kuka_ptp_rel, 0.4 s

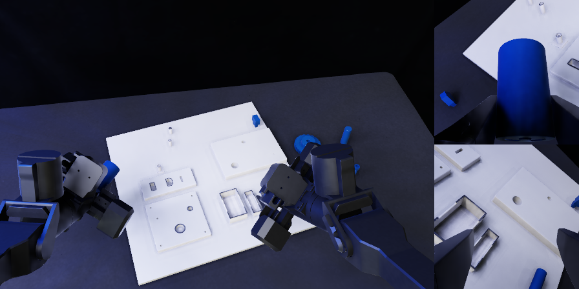R joints 10 55 25 -4 -13 -39, 293 -160 127, 75 36 -55, 63 -66 42, 53. L joints -12 73 33 6 6 29, 354 155 118, 78 -28 -57, -53 -77 -34, 30. Camera -109 -10 734, 65 -8 -76, -14 -99 -1

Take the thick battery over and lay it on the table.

R: PTP_REL {A1 -11.07, A2 9.24, A3 -0.56, A4 2.30, A5 0.94, A6 22.79}
R: GRIP(52.8)
L: PTP_REL {A1 6.29, A2 13.26, A3 5.30, A4 0.66, A5 -5.78, A6 -23.62}
L: GRIP(25.4)
